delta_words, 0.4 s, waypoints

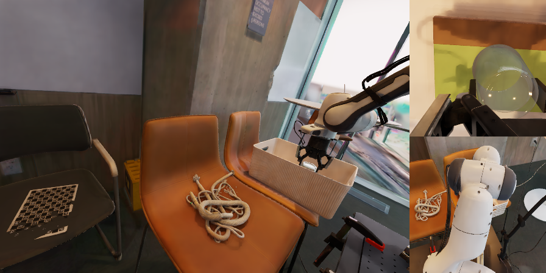R 545 352 650, 2 100 -3, 75 -4 -66, 66. Camera 410, 6 38 92, 99 -17 0

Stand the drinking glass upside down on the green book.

R down 6 away 2 tipaway 0 close 41
